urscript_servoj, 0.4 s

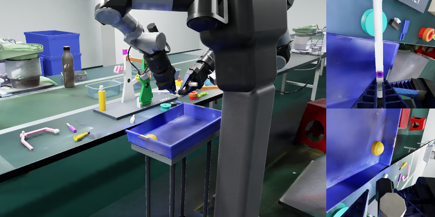R joints -3 -32 24 -121 108 -66 -68, 223 21 110, -3 83 -56, -13 55 82, 39. L joints -80 69 -101 -126 72 24 -8, 258 39 107, 6 -57 -82, 29 -78 56, 9. Camera -569 1004 473, 64 -69 -33, -73 -68 1
servoj([-0.0572, -0.5591, 0.4163, -2.1203, 1.8772, -1.1455, -1.1849]) # right
rq_move(158) # right
servoj([-1.4037, 1.1976, -1.7578, -2.1972, 1.2563, 0.4118, -0.1333]) # left
rq_move(232) # left

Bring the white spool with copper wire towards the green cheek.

servoj([-0.0618, -0.5534, 0.4220, -2.1075, 1.8732, -1.1414, -1.1885]) # right
rq_move(255) # right
servoj([-1.4039, 1.1974, -1.7573, -2.1970, 1.2564, 0.4127, -0.1338]) # left
rq_move(255) # left
